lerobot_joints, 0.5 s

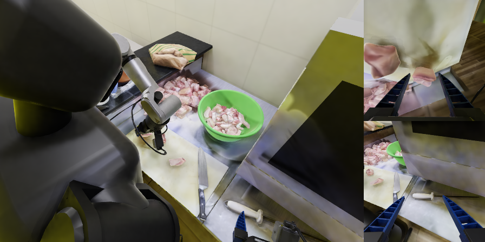R joints 47 -38 -48 -125 74 -58 34, 245 -406 206, 75 33 -58, 41 -91 0, 102. L joints -94 35 -108 -99 -89 -82 -66, 274 183 56, -14 47 -87, -93 24 28, 75. Camera 31 -287 762, 47 42 -78, 68 -73 1
{"right_j1.pos": 47.1, "right_j2.pos": -37.9, "right_j3.pos": -47.9, "right_j4.pos": -125.3, "right_j5.pos": 73.7, "right_j6.pos": -58.1, "right_j7.pos": 34.4, "right_grip.pos": 100, "left_j1.pos": -94.3, "left_j2.pos": 34.8, "left_j3.pos": -108.4, "left_j4.pos": -99.0, "left_j5.pos": -89.3, "left_j6.pos": -81.5, "left_j7.pos": -65.8, "left_grip.pos": 74}

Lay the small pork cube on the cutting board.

{"right_j1.pos": 47.1, "right_j2.pos": -37.9, "right_j3.pos": -47.9, "right_j4.pos": -125.3, "right_j5.pos": 73.7, "right_j6.pos": -58.1, "right_j7.pos": 34.4, "right_grip.pos": 100, "left_j1.pos": -100.0, "left_j2.pos": 39.3, "left_j3.pos": -105.6, "left_j4.pos": -99.5, "left_j5.pos": -85.1, "left_j6.pos": -86.4, "left_j7.pos": -58.6, "left_grip.pos": 74}
